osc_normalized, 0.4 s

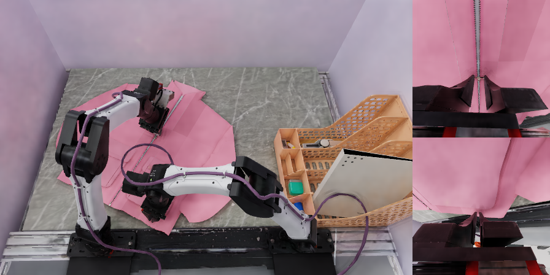R 79 155 28, 5 13 -99, -44 -89 -14, 7. L 399 165 36, 33 -21 -92, -43 -90 5, 25. Camera -177 8 937, 52 -3 -86, -2 -100 2

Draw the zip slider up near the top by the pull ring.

[-0.001, -0.004, 0.004, 0.000, 0.000, 0.000, 1.00, 0.287, -0.140, 0.006, -0.065, -0.121, -0.002, 1.00]
